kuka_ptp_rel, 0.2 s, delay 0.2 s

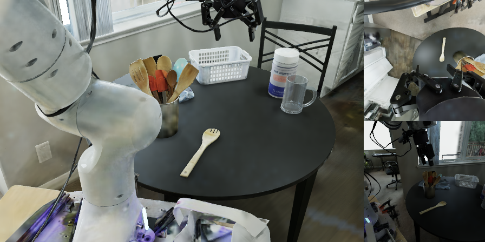R joints -17 -35 -10 -143 -15 120 -2, 359 -229 500, 13 -21 -97, 30 94 -16, 87. Camera -529 -253 828, 82 15 -55, 18 -98 1

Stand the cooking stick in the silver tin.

PTP_REL {A1 0.45, A2 2.12, A3 -0.03, A4 -0.83, A5 0.16, A6 1.98, A7 0.64}
